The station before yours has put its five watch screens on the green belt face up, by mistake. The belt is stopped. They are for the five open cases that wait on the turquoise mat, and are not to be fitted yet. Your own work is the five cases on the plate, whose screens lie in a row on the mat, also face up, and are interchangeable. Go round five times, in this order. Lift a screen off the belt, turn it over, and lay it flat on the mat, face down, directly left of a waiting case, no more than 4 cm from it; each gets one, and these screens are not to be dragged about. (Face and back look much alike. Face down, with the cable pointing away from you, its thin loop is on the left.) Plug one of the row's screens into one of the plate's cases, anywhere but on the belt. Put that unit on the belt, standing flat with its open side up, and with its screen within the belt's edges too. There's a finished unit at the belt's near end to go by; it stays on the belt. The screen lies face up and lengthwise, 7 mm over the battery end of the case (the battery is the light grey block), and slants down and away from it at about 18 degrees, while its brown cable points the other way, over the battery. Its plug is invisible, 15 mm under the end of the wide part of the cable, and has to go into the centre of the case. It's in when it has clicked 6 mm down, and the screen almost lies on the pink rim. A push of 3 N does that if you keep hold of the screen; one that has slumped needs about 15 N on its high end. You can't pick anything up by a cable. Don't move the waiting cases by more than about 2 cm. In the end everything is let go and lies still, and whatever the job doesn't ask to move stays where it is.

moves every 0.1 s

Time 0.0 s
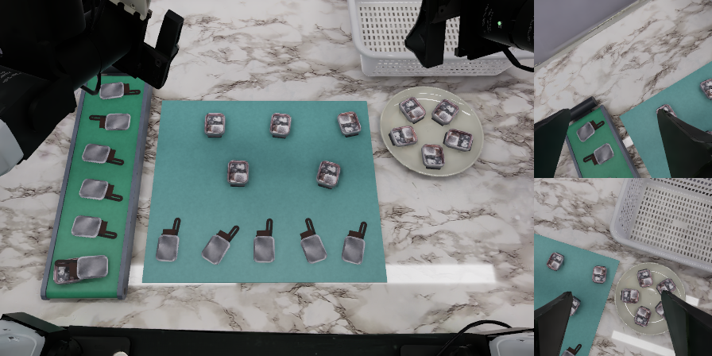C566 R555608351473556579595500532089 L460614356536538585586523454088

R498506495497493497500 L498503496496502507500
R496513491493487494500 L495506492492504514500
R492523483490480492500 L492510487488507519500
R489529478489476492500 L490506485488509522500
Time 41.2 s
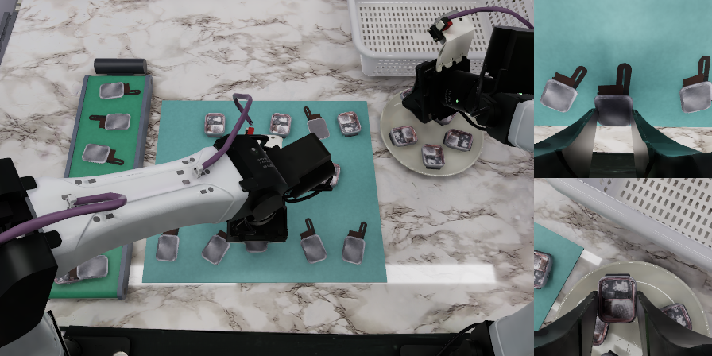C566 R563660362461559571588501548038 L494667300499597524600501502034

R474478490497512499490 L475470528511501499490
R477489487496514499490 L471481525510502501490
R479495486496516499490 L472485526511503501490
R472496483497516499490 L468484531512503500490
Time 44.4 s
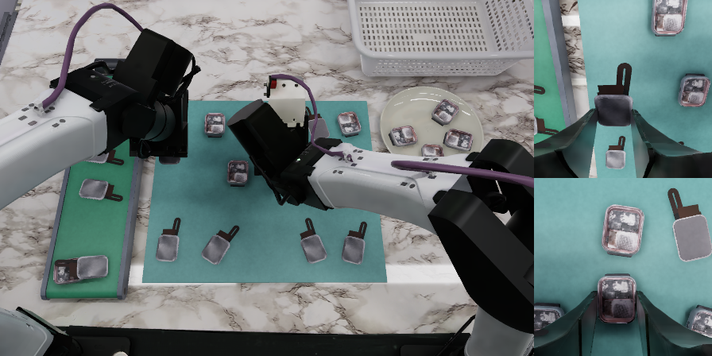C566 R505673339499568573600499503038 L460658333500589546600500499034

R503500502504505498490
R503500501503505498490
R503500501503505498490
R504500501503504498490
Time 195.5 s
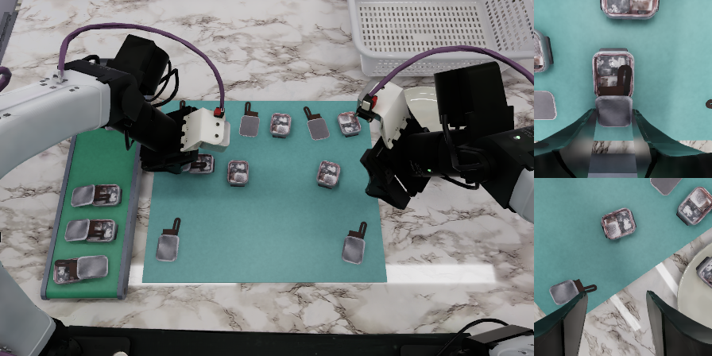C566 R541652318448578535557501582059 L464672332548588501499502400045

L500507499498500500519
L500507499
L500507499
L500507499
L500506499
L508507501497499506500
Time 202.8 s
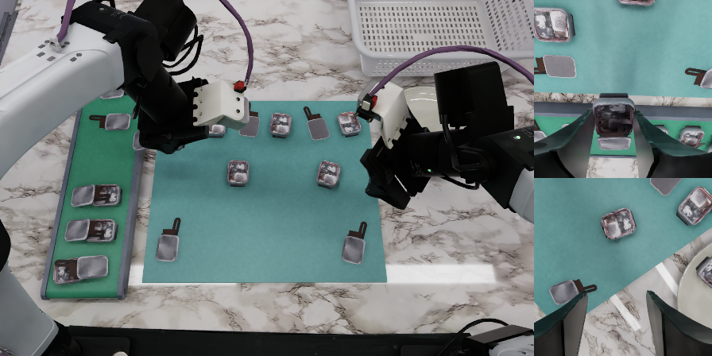C566 R541652318448578535557501582059 L462654333525597503504502400038

L457508492496503504490
L458511491496503504490
L457510492497503503490
L450510493498503503490
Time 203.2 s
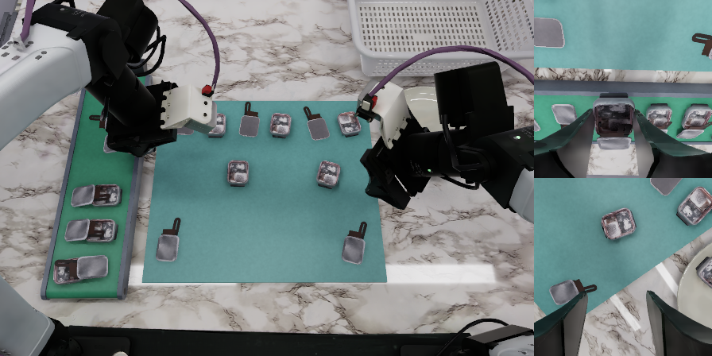C566 R541652318448578535557501582059 L450655332523597501504500400038

L458508495498502502490
L466516495498503502490
L475524494498504501490
L477530493498504501490
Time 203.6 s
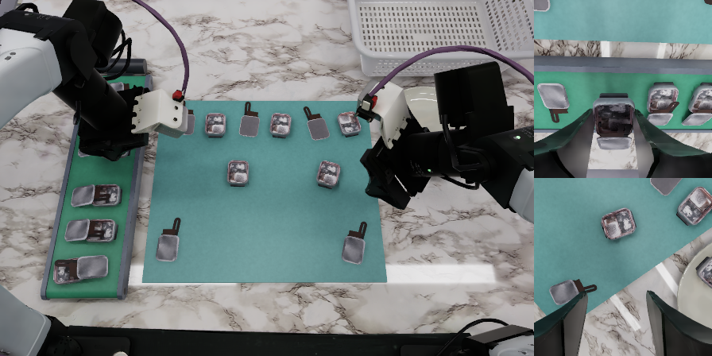C566 R541652318448578535557501582059 L440658330522598499503498400038

L478527497
L483520502
L489518503
L493519502
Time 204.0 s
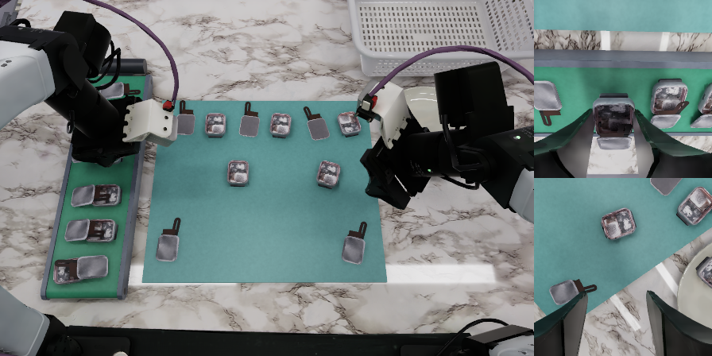C566 R541652318448578535557501582059 L437662330522598500502499400038

L494520499
L494520498
L494521498
L494521498
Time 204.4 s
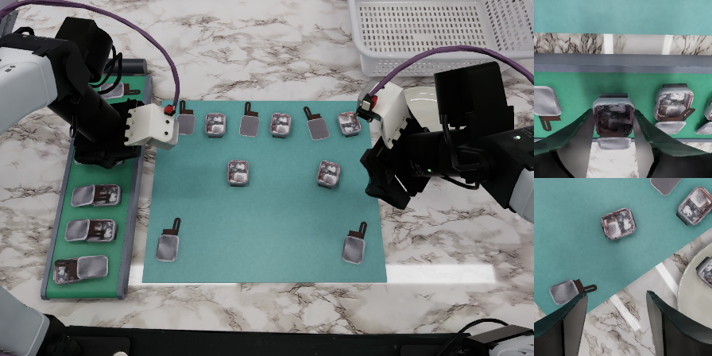C566 R541652318448578535557501582059 L437664331522598501502501400038

L494521498
L494520497497500501490
L494518497496500501490
L494517496496500501490
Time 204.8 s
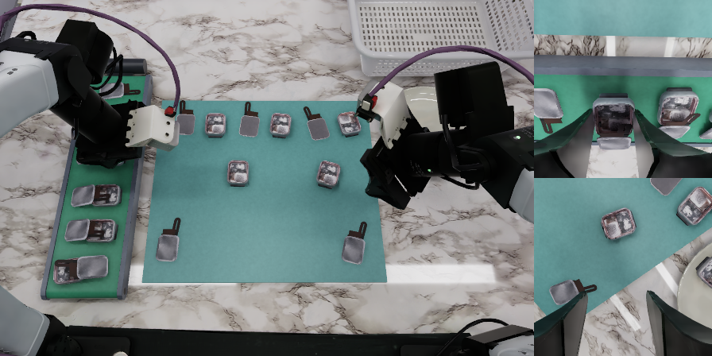C566 R541652318448578535557501582059 L437666331522597502501502400038

L494516495495500501490
L493516495495500501490
L493516495495500501490
L494514495496500501490
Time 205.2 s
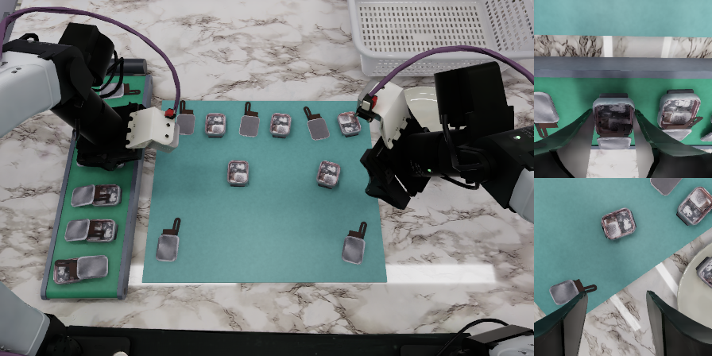C566 R541652318448578535557501582059 L436668331522598500502499400038

L496509496
L498503499
hold
hold
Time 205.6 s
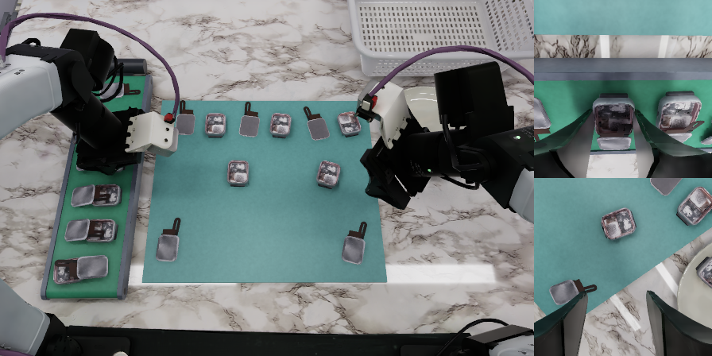C566 R541652318448578535557501582059 L435670330522598498501498400038

hold
hold
L500499500500500500514
L500500500500500500511
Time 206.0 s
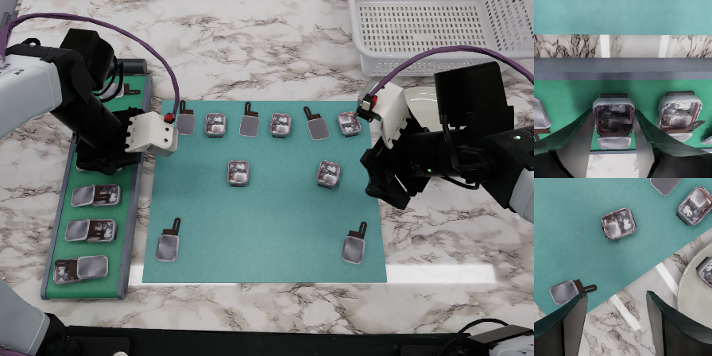C566 R541652318448578535557501582059 L435670330522598498501498400044

L500500500500500500509
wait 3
L500495500
L500490500
L500483501
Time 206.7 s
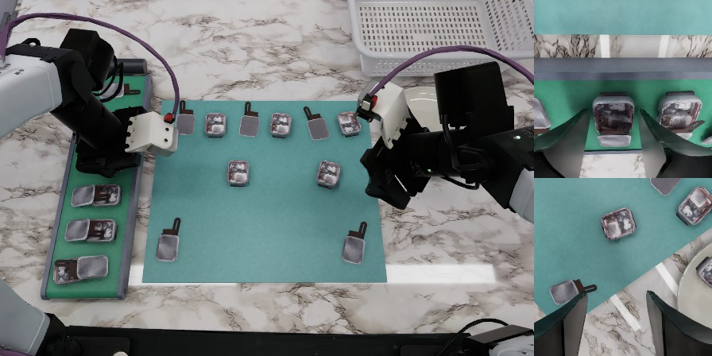C566 R541652318448578535557501582059 L435670330522598498501498400049

L500475501
L499465509501499504500
L498458515502499509500
L495465527501499511500
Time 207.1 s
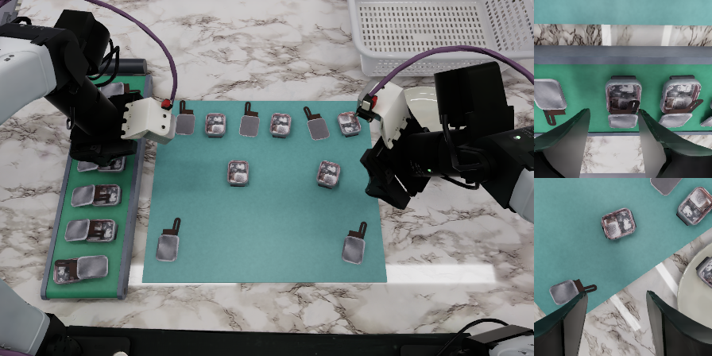C566 R541652318448578535557501582059 L434661334519598500502500400049

L493480534499498513500
L493496534496498513500
L494507529495497513500
L495507523497498512500
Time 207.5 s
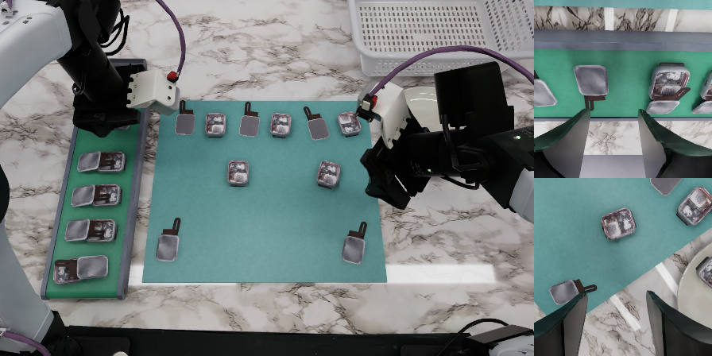C566 R541652318448578535557501582059 L432662346509600499503499400049

L497504519499498510500
L499502516500498509500
L500499513500498507500
L501500509501499506500
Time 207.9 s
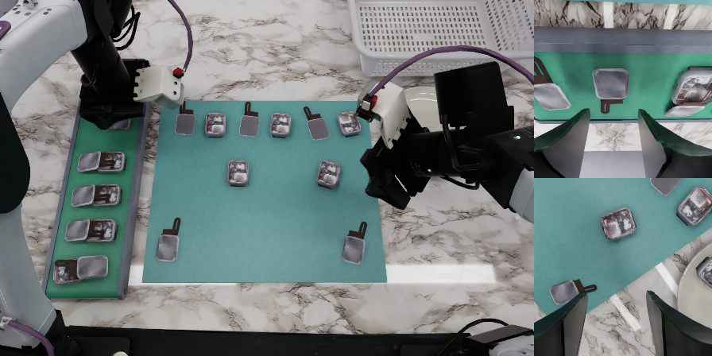C566 R541652318448578535557501582059 L431665351502600498504498400049

L502501504501499504500
L503502502501499503500
L504505502
L505508502
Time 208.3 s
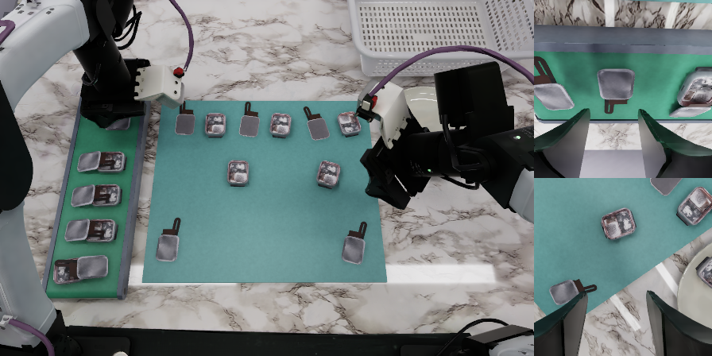C566 R541652318448578535557501582059 L431666352501600499504499400049

L504510500
L504509499
L504507498
L504504499
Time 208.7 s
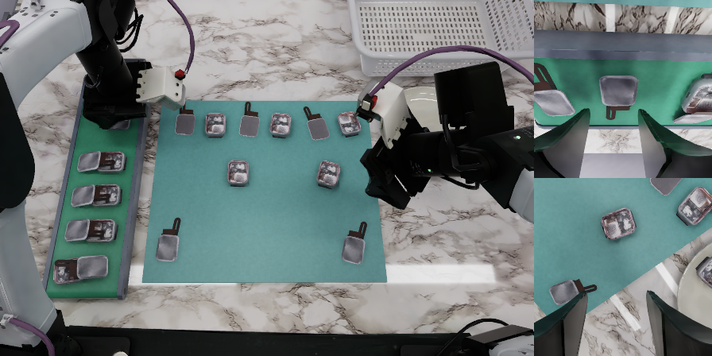C566 R541652318448578535557501582059 L431668353501600499504499400049

L504502498
L504502497
L504502497
L504502497
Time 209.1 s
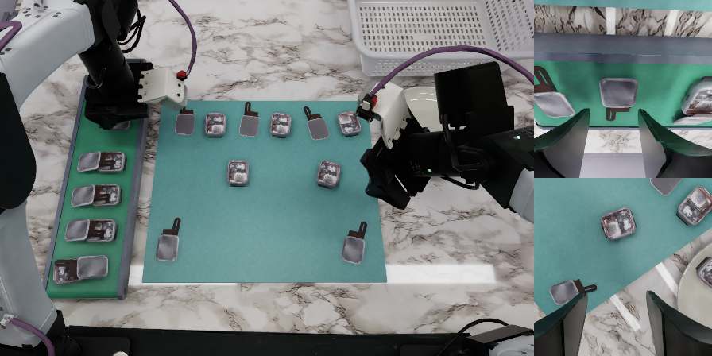C566 R541652318448578535557501582059 L431668352500600499504499400049

L502501498
hold
hold
hold
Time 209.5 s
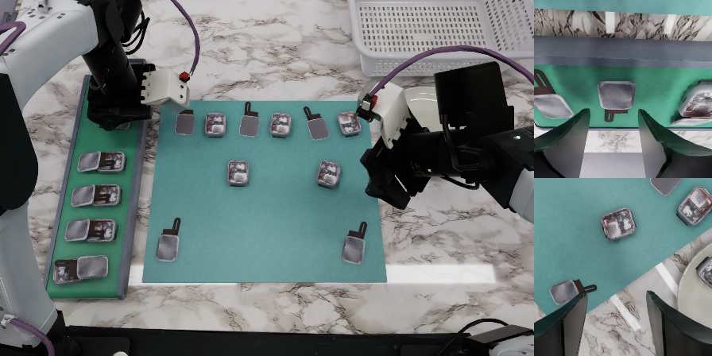C566 R541652318448578535557501582059 L432668352499600499505499400049

L500503499
L501506499
L501506499
L501506501
L501507502
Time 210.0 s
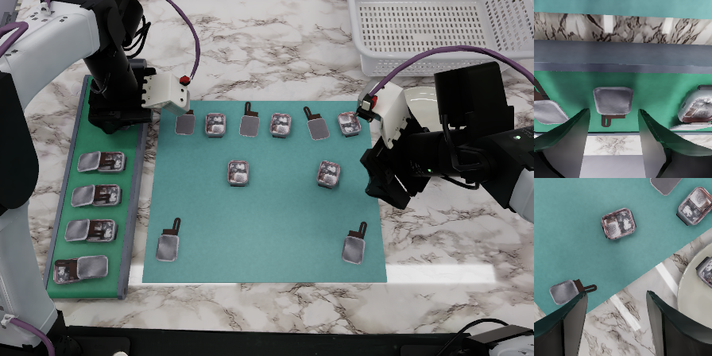C566 R541652318448578535557501582059 L432670351499600498505498400049

L501506502
L501504501
L501502501
L501502501
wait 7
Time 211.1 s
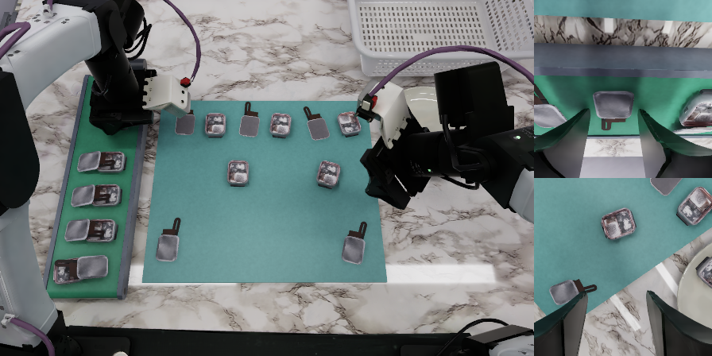C566 R541652318448578535557501582059 L432671351499600498505498400048

L501501500500501500477
L501501500500501500477
L501501499499501499483
L501501498499501499492
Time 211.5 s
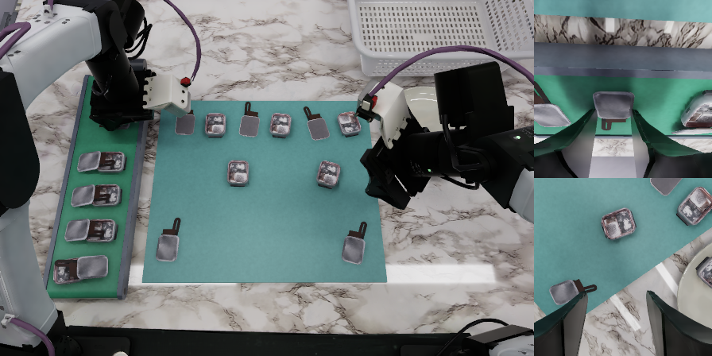C566 R541652318448578535557501582059 L432671352498600499505499400034

L501501498499501499492
L501501498499501499492
R497499500501497504500 L501492498
R495498499501494508500 L501483498
R492498499502491512500 L502474499500501491490
R490498498503489514500 L503465499500502483490
R486499496503487514500 L510455498502501475490
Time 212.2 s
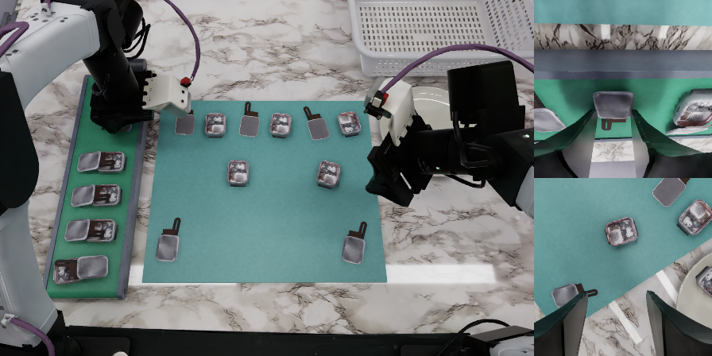C566 R541650319439572534553505585059 L433670350505600495504495400034

R484499495503486515500 L514446496504501471490
R482497495503486515500 L524445490506500469490
R482498495503486516500 L535446485508501468490
R480499494502487516500 L542454480508501467490
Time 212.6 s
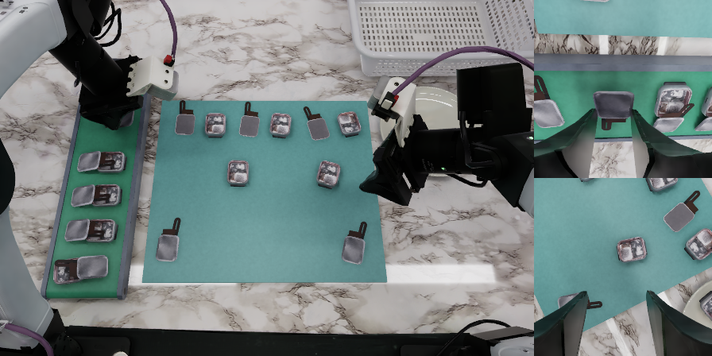C566 R537648318427562530543507590059 L438661346530595496504494400034

R479500494502487516500 L544465474506501467490
R477499494502487516500 L544472477506501467490
R475498494503487516500 L544473481507500467490
R474497494503487517500 L545470484508500466490
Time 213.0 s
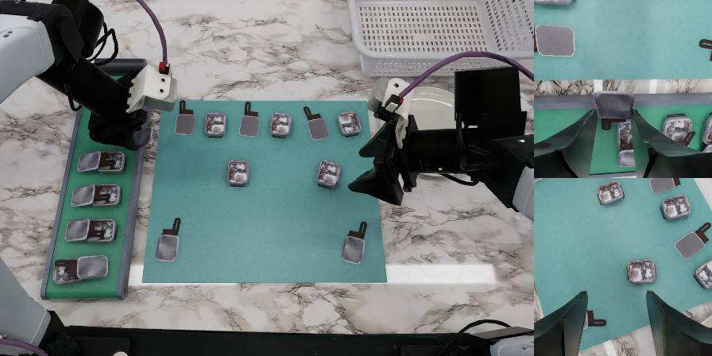C566 R532646318417550525533508594059 L449659335555584493502491400034

R473496493503488517500 L546467485509499465490
R471495493502488517500 L546466485509499465490
R469493492502487517500 L546465484509498465490
R468493492502487517500 L547465485509499465490
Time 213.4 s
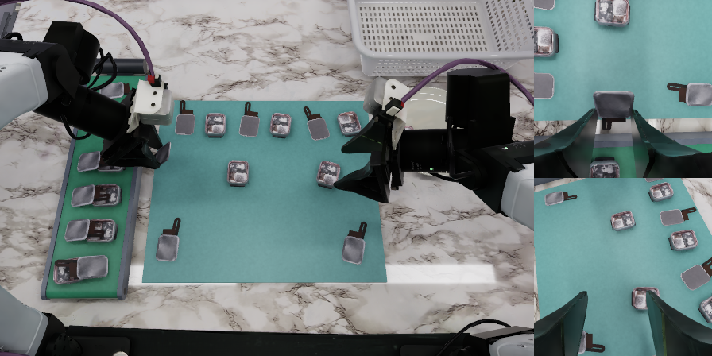C566 R525644319409536520523507597059 L459657327575566495502491400034

R469493491501488517500 L549464485509499464490
R470493491501488517500 L549463486509499464490
R470492491502489517500 L548463487509499464490
R471491492502489518500 L549461491509500463490
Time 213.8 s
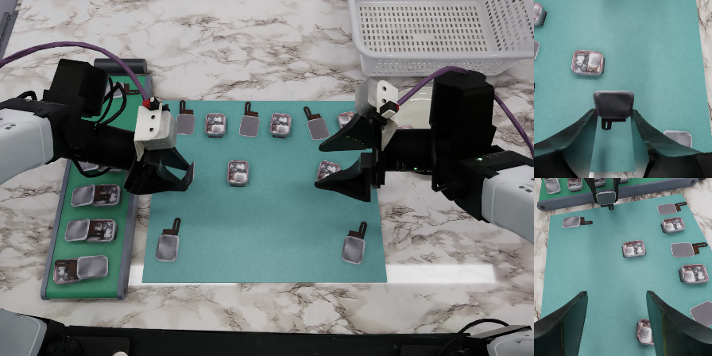C566 R517643318403522512514506599059 L471656317590543498503490400034

R471491492503489518500 L549459495510500463490
R473490493503490517500 L549457501511501464490
R476489493504491516500 L547457503512501465490
R481488493504492513500 L543458502512502468490
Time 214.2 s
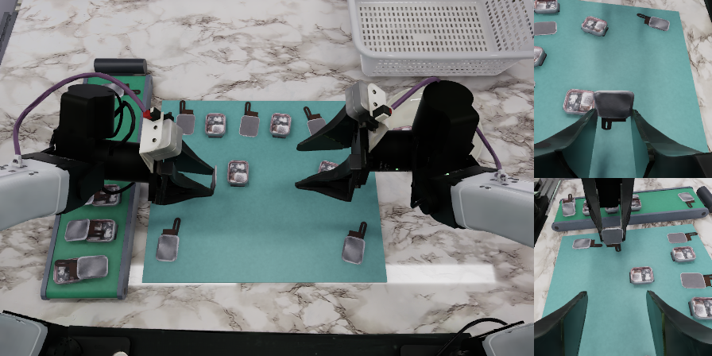C566 R510642318400507505505505600059 L480654316597523502504491400034

R481489493503494509500 L541463499510502473490
R481491493502496505500 L539464497509503478490
R481494493500498503500 L535463497510502481490
R482498496 L529463501511501486490
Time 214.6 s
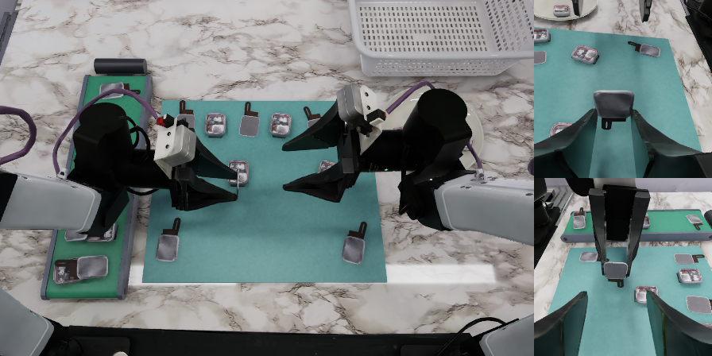C566 R505638315400501499499501600059 L490653313600509498499490400034

R487501501 L517466507510498490490
R488502504498502500500 L511471512509497493490
R488503505498503500500 L509478512507496495490
R487502504498503500500 L511481511506497496490
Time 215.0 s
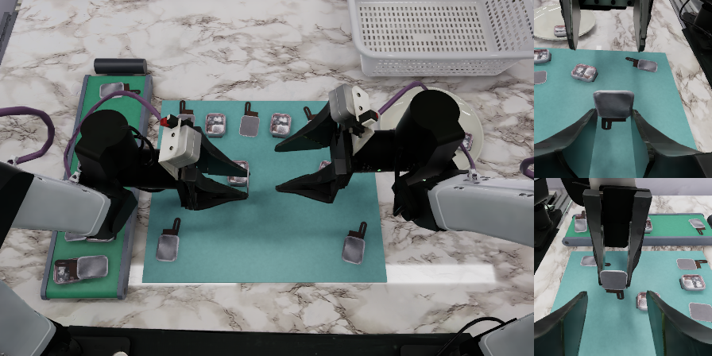C566 R502638315400500498498501600059 L493649312600504498498493400034

R486504504498503499500 L512483511506497496490
R488504504498503499500 L510484512506497497490
R491504505498503499500 L508484513506497497490
R494506505497503499500 L506482514506497497490
